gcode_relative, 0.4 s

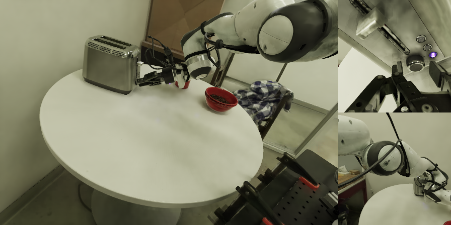R 815 -11 47, 49 75 -44, 45 -65 -61, 45. Camera 170 419 433, 58 -60 -55, -59 -78 23

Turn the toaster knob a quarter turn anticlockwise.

G91 G1 X0.2 Y0.4 Z-0.5 A0.0 B0.0 C0.0 S44.3
